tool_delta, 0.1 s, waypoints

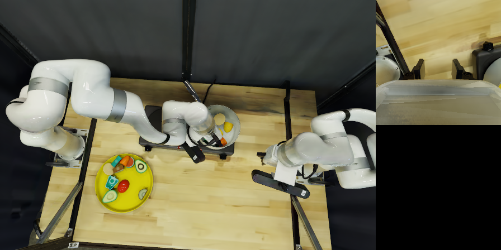R 316 882 137, 0 100 0, -94 0 33, 46. L 113 944 259, 29 96 2, 57 -15 -81, 44. Camera 1084, 1 95 31, 100 -1 0

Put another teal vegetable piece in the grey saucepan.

R500501499500500499501 L509505466500500500501
